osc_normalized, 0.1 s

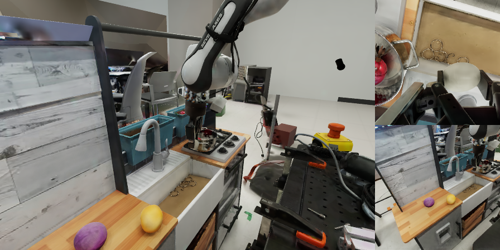R 675 -110 225, 5 1 -100, -32 95 0, 48. Camera 299 455 542, 55 -76 -34, -81 -58 0

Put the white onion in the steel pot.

[0.010, -0.057, 0.029, 0.001, -0.009, 0.019, 0.82]
